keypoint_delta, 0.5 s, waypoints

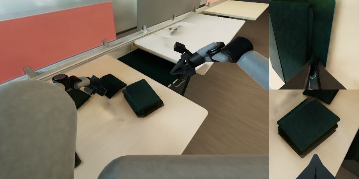R 175 350 468, -69 71 16, 23 0 97, 0. L -220 525 541, 35 84 41, -54 54 -64, 10. Base. Camera 546, -2 70 71, 100 2 0

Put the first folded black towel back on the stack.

R500500500500500500500501500 L531381536502495507492506494 B500500500
